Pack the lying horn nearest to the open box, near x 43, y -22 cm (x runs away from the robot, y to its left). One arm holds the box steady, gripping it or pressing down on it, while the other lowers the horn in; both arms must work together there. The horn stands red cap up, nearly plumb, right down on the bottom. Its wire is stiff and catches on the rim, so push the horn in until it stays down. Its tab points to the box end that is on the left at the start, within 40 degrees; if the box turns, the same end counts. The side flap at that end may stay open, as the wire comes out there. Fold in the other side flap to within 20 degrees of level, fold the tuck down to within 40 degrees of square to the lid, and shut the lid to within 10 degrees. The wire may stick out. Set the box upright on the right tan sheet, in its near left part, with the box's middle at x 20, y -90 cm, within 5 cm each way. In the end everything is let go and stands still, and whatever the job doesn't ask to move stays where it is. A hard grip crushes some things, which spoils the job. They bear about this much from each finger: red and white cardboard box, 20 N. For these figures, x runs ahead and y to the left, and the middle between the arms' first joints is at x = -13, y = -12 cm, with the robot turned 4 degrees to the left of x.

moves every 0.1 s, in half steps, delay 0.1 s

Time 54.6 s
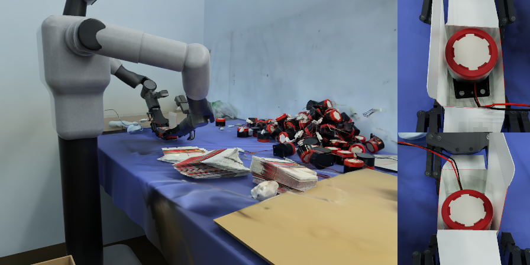C510 R471574621456544579588501548065e495496506 L461575634535571439413500450058e374480667

R506498483503498499494
R507496479504498502494
R505494480504498502489
R497492488505498503489
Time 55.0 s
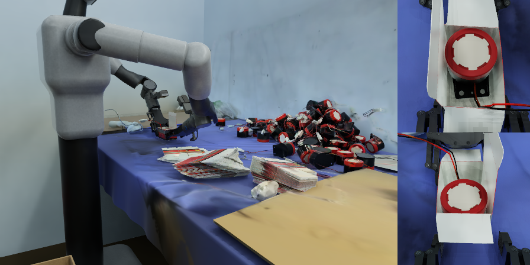C510 R474573617457542579588501548058e495495503 L461575634535571439413500450058e374480667

R493490490505498504489
R493492490505498504489
R493488492505498504489
R493484492505496504489
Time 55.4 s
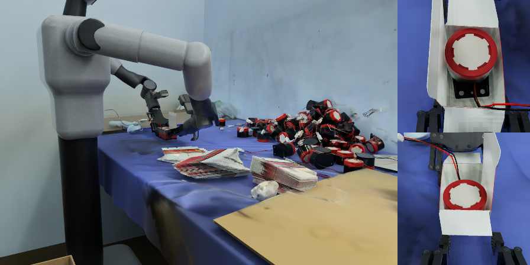C510 R474571616456539581588500548043e495495500 L461575634535571439413500450058e374480667

R493476497504498502489
R496472500502498501489
R494470504500498500489
R493470506500498500489
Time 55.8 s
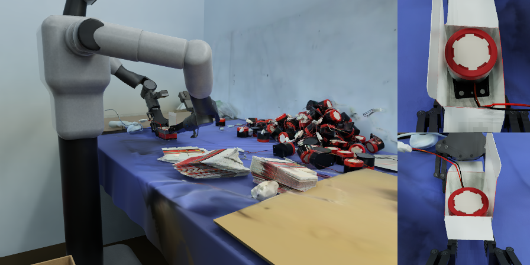C510 R474567615455537581587501549027e496494499 L461575634535571439413500450058e374480667

R488472512502498501489
R485476517502500501489
R483486518500500500493
R480490519
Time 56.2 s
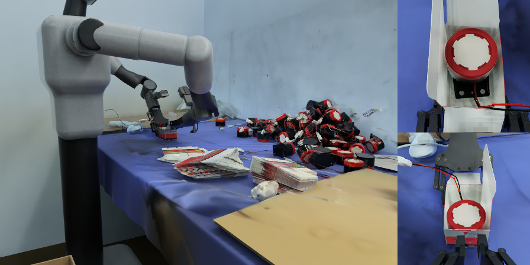C510 R473563617455538581588501548012e496491499 L461575634535571439413500450058e374480667

R483492517
R486494516
R486496516
R486498516
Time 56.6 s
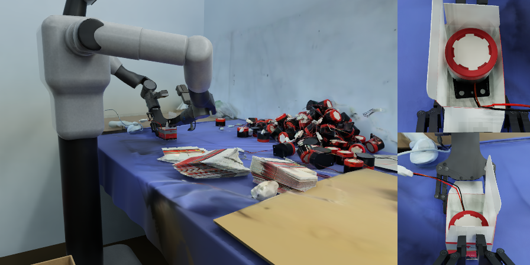C510 R471562620455538581588501548011e496491501 L461575634535571439413500450058e374480667

R488498512
R492500507
R492502507
R491504509
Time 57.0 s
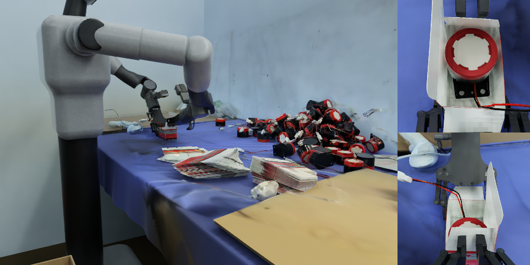C510 R470561622455538581587500548011e496491502 L461575634535571439413500450058e374480667

R489504508
R489504508
R489502508
R489502508
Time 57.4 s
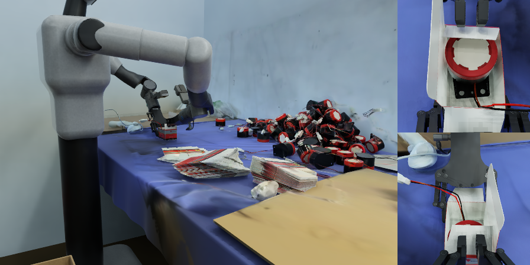C510 R469562623455538581587500548011e496492504 L461575634535571439413500450058e374480667

R491506505
R494508504
R494510504
R492510503
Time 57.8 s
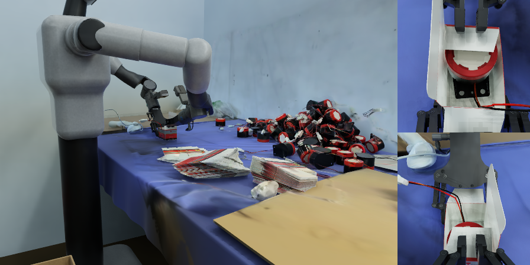C510 R469563624455538581588500548011e495493505 L461575634535571439413500450058e374480667

R491510500
R491510500
R490510502
R491508500
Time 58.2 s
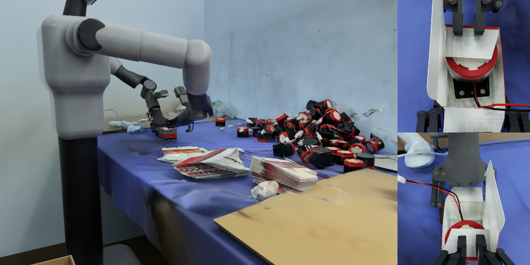C510 R469564625455537581588500548011e495494505 L461575634535571439413500450058e374480667

R489504499
R489504499
R489504499
R489504499
R489504499
R492504498
R492504498
R492504498
R492504498
R492504498
R492504498
R490504498
R496496489501498503500
R502490481
R508486477504498502500
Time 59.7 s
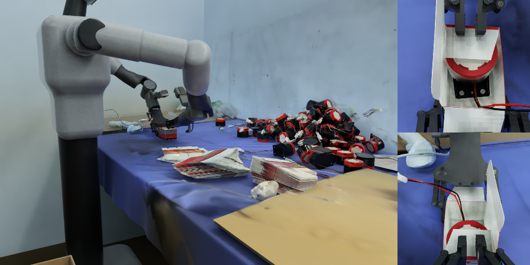C510 R468564624454537581587501549010e495494505 L461575634535571439413500450058e374480667

R516480481511498505506
R516478481515498509506
R519484482517500510505
R520480490521500507500
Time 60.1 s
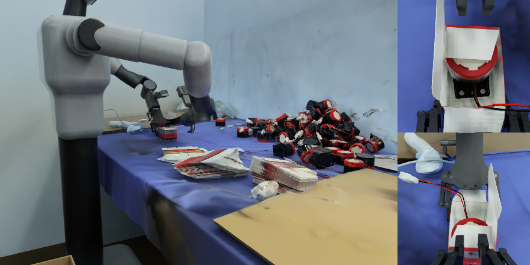C510 R470560620451528583586501551016e495495501 L461575634535571439413500450058e374480667

R520476494522500504500
R519478498519500502500
R516478503518500500500
R516474508521500499500
